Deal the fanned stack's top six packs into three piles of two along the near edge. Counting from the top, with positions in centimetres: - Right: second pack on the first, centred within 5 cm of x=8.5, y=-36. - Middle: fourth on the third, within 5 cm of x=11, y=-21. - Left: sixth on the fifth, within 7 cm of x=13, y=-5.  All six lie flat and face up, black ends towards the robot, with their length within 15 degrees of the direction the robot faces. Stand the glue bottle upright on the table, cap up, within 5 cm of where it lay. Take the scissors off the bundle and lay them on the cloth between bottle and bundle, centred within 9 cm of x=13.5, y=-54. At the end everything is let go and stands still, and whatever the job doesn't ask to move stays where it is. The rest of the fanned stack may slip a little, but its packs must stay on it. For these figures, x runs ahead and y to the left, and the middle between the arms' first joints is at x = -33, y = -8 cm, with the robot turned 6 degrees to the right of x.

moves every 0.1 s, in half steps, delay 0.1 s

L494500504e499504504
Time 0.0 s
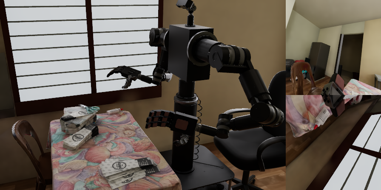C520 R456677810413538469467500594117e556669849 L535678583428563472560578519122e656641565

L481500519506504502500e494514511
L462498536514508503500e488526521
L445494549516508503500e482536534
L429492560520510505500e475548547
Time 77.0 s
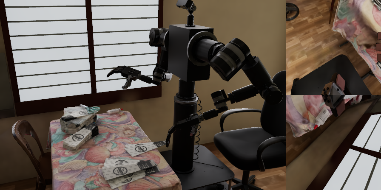C520 R456677810413538469467500594117e556669849 L573725662482572567565458563117e685630650

L500472500
L500472500
L500472500
L502484501
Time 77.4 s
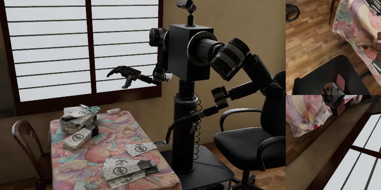C520 R456677810413538469467500594117e556669849 L573718662482572567565458563117e686626653

hold
hold
hold
L495502502499502502500e498508495
L482504511503506503500e493522485
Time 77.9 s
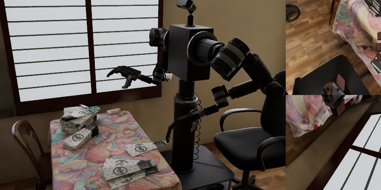C520 R456677810413538469467500594117e556669849 L573718662482572567566458563117e686627652

L464506519507512505500e482542473
L449508525508518507500e473562457
L437510529509526510500e461574442
L431512529511530510500e446584430
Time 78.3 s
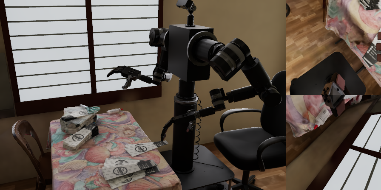C520 R456677810413538469467500594117e556669849 L565719667488567573574457552117e682636646

L426510525512532508500e433588420
L425510514506536506500e418588408
L426510500502538505500e406582400
L429512484499540504500e396572392
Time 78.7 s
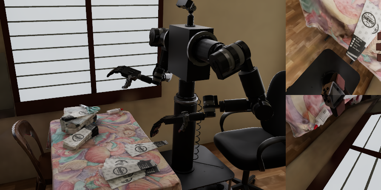C520 R456677810413538469467500594117e556669849 L548722672507561579587458525117e664655625

L435510467496538501500e390556390
L435508448491536497500e382540387
L438504430487532495500e382524389
L442498417487528495500e389508394
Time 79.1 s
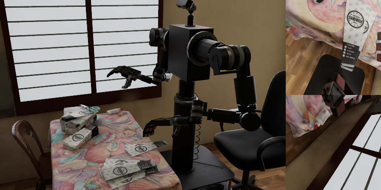C520 R456677810413538469467500594117e556669849 L538724665528563572590456504117e643664605

L446490411486524493500e398494403
L450484406484520492500e402484409
L454478406486516493500e417476421
L462476415487512494500e432474434
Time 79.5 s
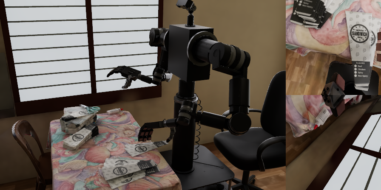C520 R456677810413538469467500594117e556669849 L527722644545568558586449493117e621663583

L469476430489508494500e448474448
L478482446491504495500e464480462
L486488468e480488478
L495496490e494496492
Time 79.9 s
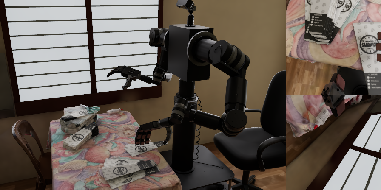C520 R456677810413538469467500594117e556669849 L522718633550570552584446493117e612659575

hold
hold
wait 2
L501506490500500500473
L503512480500500500473
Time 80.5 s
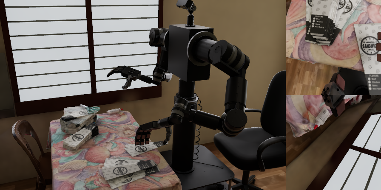C520 R456677810413538469467500594117e556669849 L522718632549570552584446493088e612658573

L504516476
L505514480500498500500
L503516491
L501518498
